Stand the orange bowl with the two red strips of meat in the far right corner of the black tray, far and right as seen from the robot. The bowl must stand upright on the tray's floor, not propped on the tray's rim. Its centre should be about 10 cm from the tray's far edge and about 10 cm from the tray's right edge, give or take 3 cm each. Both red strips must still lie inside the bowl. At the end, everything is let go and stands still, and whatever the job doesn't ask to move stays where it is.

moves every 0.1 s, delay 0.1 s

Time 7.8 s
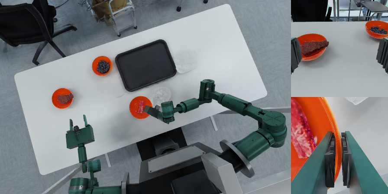C583 R507787259471595515583533455007e587739277 L394770248471536589595500531080e437750114

R488505549500511501494e504499506
R489508572500515501494e507499510
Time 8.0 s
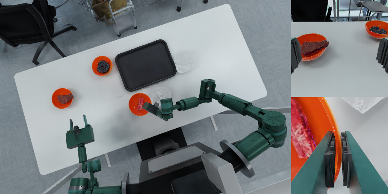C583 R505788272472594518578533448007e589739278 L394770248471536589595500531080e437750114

R496511591500517501494e509498513
R506513603500520501494e511498515
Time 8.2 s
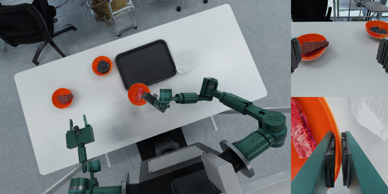C583 R504790287473594520573534440007e590739281 L394770248471536589595500531080e437750114

R518516608500521500494e511497515
R531518606500519500494e511497515
